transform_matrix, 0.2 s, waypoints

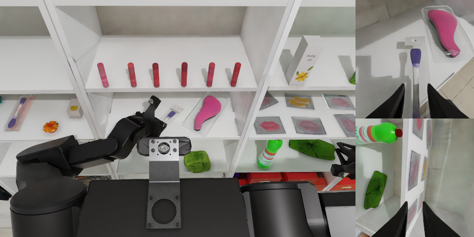R 283 -556 60, 91 19 -38, 37 8 92, 21. L 390 28 56, 64 -50 -59, -61 -79 1, 33. Camera -144 -15 715, 65 -2 -76, -2 -100 1
right matrix: -0.204 0.373 0.905 0.283 0.979 0.075 0.189 -0.556 0.002 0.925 -0.381 0.060; gripper: 0.021
left matrix: 0.473 -0.609 0.637 0.390 -0.355 -0.793 -0.495 0.028 0.807 0.009 -0.591 0.056; gripper: 0.033

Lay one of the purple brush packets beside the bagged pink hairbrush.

right matrix: -0.206 0.370 0.906 0.283 0.978 0.079 0.191 -0.555 -0.001 0.926 -0.378 0.060; gripper: 0.022
left matrix: 0.530 -0.478 0.700 0.432 -0.282 -0.878 -0.386 -0.017 0.800 0.007 -0.600 0.043; gripper: 0.022
